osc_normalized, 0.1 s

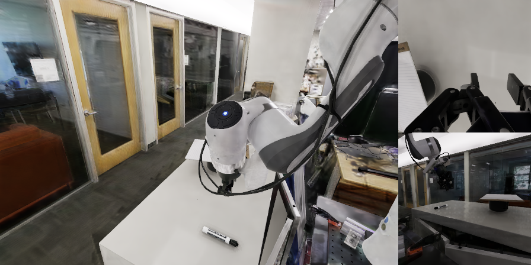R 461 103 154, 10 -49 -87, -9 86 -49, 42. Camera 275 600 565, 49 -77 -40, -84 -55 3

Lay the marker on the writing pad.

[-0.008, 0.070, 0.001, 0.106, 0.022, -0.007, 0.05]
